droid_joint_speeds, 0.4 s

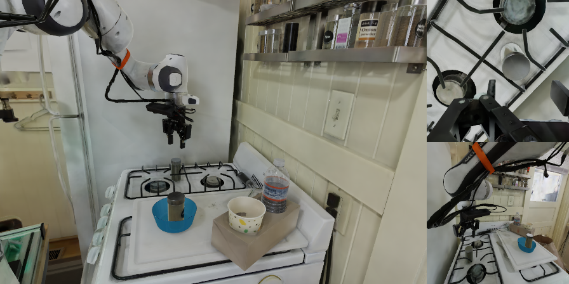R joints 23 25 10 -101 -5 126 8, 562 343 161, -1 0 -100, -42 91 0, 65. Camera 254 -556 501, 44 84 -32, 89 -46 5

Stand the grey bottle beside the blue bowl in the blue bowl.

[0.02, 0.07, -0.02, -0.05, -0.01, 0.12, 0.01, 0.25]
